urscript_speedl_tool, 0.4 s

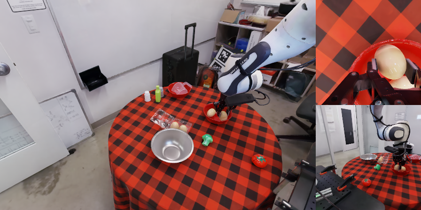R 341 633 686, 1 100 -1, -99 1 -14, 46. Camera 699, -2 63 78, 100 4 0

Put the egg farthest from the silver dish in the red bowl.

speedl(in_tool([0.000, -0.001, 0.029, 0.00, 0.00, 0.00]), a=5)
rq_move(237)
